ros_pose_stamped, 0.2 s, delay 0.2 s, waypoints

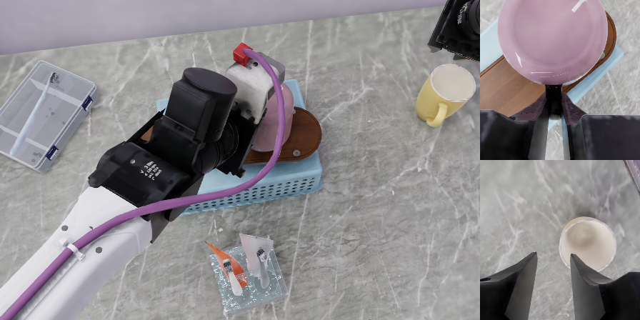R 524 -394 174, 52 -28 -81, -51 -86 -3, 36. L 397 -29 188, 55 -54 -63, -68 -74 3, 13. Camera 134 15 743, 38 -6 -92, -14 -99 0
right_pose: {position: {x: 0.5242, y: -0.3943, z: 0.1736}, orientation: {x: 0.915, y: -0.258, z: 0.303, w: 0.070}}
right_gripper: {position: 0.0356}
left_pose: {position: {x: 0.3972, y: -0.0292, z: 0.1882}, orientation: {x: 0.845, y: -0.321, z: 0.393, w: 0.170}}
left_gripper: {position: 0.0128}

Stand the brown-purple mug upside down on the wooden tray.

right_pose: {position: {x: 0.5180, y: -0.3968, z: 0.1691}, orientation: {x: 0.919, y: -0.257, z: 0.287, w: 0.083}}
right_gripper: {position: 0.0361}
left_pose: {position: {x: 0.3954, y: -0.0249, z: 0.1676}, orientation: {x: 0.845, y: -0.335, z: 0.388, w: 0.155}}
left_gripper: {position: 0.0000}
